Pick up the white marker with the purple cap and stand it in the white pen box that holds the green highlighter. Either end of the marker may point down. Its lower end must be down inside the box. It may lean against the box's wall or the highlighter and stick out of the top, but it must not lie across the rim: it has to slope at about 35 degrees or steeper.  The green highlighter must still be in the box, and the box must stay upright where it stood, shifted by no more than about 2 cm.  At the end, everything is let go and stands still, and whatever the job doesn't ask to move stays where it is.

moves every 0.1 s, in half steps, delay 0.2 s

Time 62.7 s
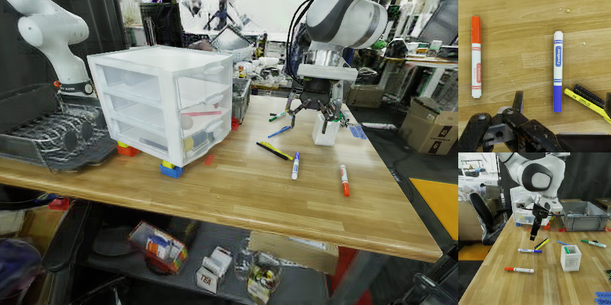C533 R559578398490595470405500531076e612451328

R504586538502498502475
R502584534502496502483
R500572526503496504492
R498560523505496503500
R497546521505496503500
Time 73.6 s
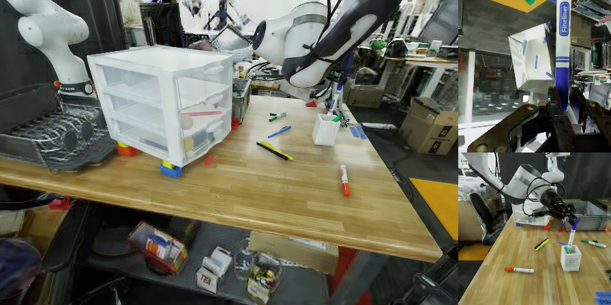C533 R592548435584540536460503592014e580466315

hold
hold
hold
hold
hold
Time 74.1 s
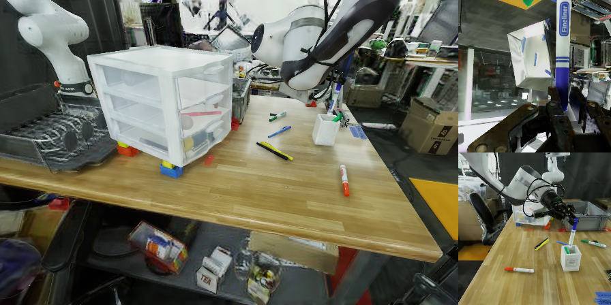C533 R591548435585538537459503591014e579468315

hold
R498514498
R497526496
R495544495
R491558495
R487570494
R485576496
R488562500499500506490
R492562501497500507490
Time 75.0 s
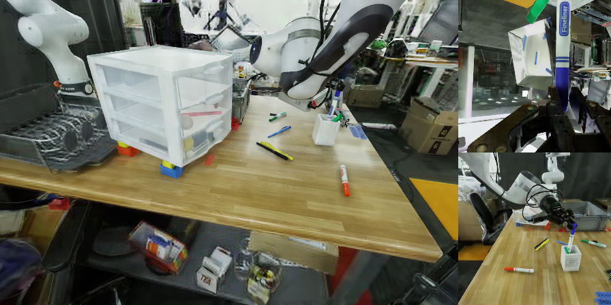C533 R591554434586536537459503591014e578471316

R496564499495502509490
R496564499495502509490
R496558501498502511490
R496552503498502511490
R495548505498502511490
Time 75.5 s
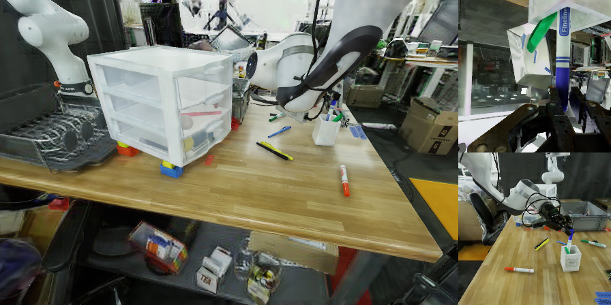C533 R590561433586535538459504591014e576475316

R495546505496502511490
R495546505496502511490
R495546505496502511490
R494544503496502511490
R494538503498502512490
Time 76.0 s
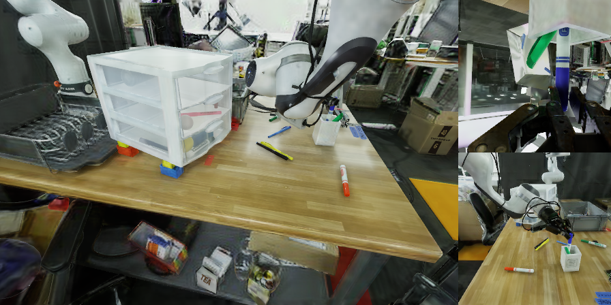C533 R590566433586534538459504591014e576478317

R496532503498502512490
R496528503496502513490
R496526503496502511490
R496526503496502511490
R496526503496502511490
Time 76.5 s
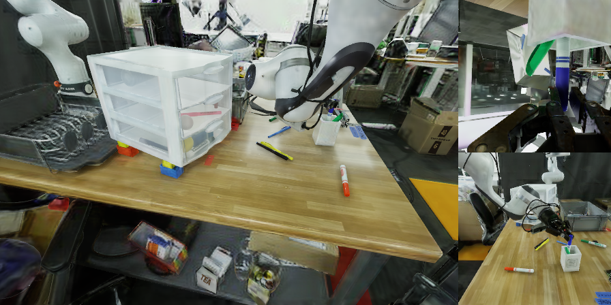C533 R590567433586534538459503591014e575480318

R496522503495502509490
R498514502497502507490
R498506502
hold
hold
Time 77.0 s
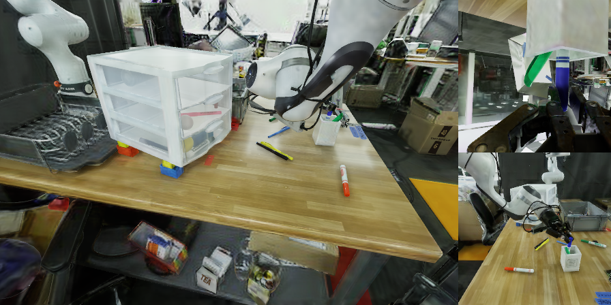C533 R589570433585539536460502592014e576480319

hold
hold
hold
hold
R502498500500500498522
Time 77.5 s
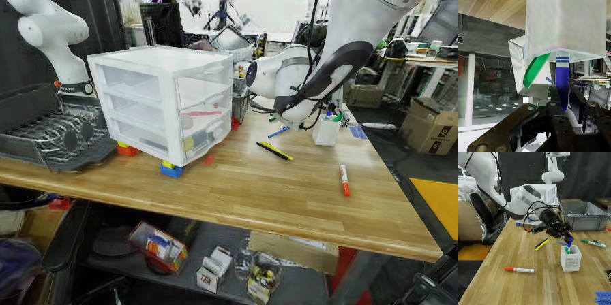C533 R589571434584540536460503592014e576480319

R502498500500500498522
R502498500500500500522
R500498500502500500515
R500498500502500500507
hold
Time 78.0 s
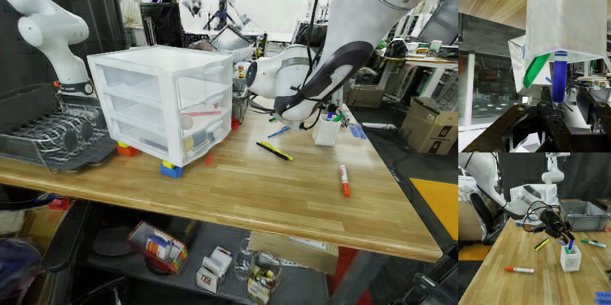C533 R589571433584540536460503591032e576480319

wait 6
R480486491
R461472482
R436438470500500500540
R424406460500502498540
R430386459498502498540
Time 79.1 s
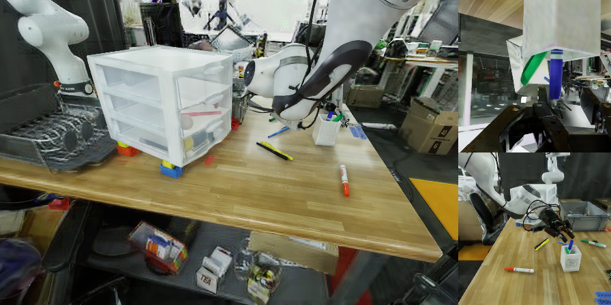C533 R586569433584539537459502591037e576479318

R443378461496502501536
R471412472494504501528
R495450481492504501520
R508480489492504501512
R513496490494504499500
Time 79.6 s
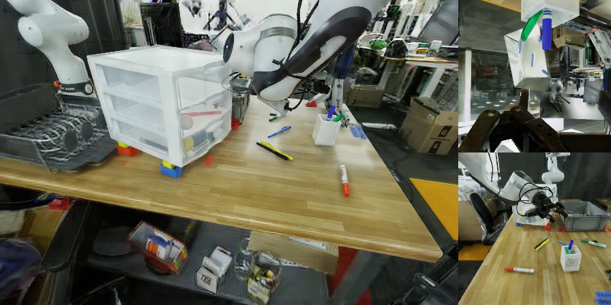C533 R573551428584538539458500591078e574474313

R513500490494504499500
R511500490494502499500
R509500492494502499500
R507500493
R503500493
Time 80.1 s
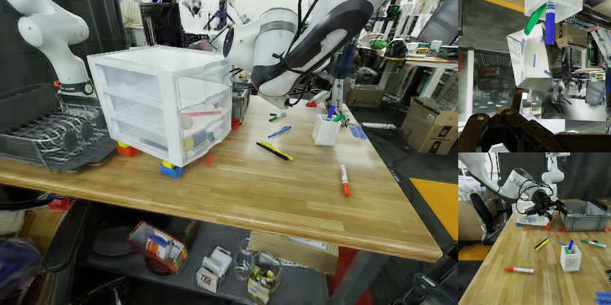C533 R574550428585538537459501591082e575473312

R501500496
R499500496
hold
hold
hold
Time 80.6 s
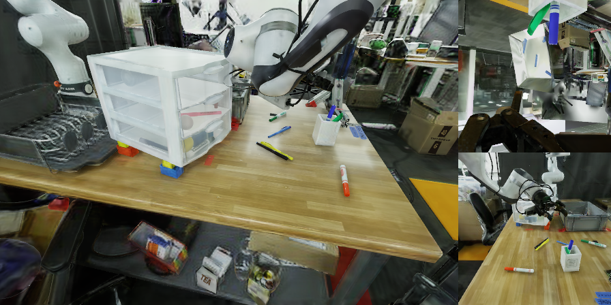C533 R574550427585539536460503591082e575473313

hold
hold
hold
hold
hold
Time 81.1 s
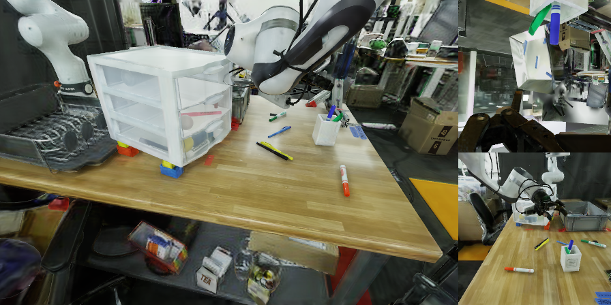C533 R574550427585539536460503592082e575472313

hold
hold
hold
hold
hold
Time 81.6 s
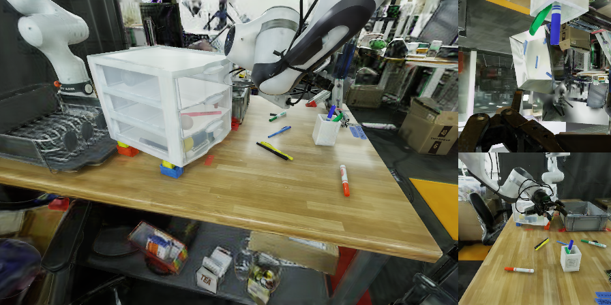C533 R574550427585539536460503592082e575472313

hold
hold
hold
hold
hold
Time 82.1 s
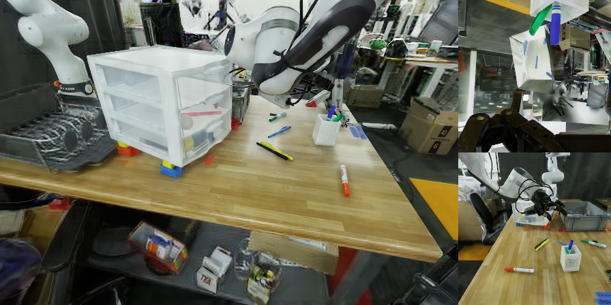C533 R574550427585539536460503592082e575472313

done
